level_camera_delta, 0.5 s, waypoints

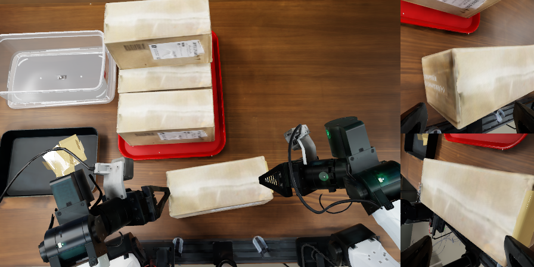R 138 723 130, -76 65 6, 64 71 29, 61. L -117 723 95, 53 72 44, 80 -60 2, 71. Camera 920, -2 95 30, 100 2 0

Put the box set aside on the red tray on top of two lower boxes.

R516496495507493505501 L519506491493500497501
